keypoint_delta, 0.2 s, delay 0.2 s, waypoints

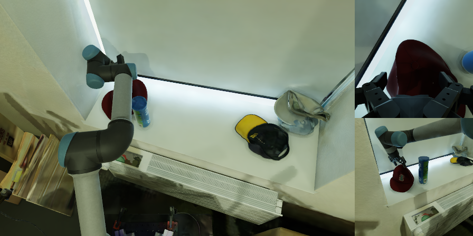R -289 1161 825, 41 91 5, 23 -4 -97, 85. Camera 1293, -1 89 46, 100 2 0

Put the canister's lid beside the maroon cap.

R523425466454512502491510504
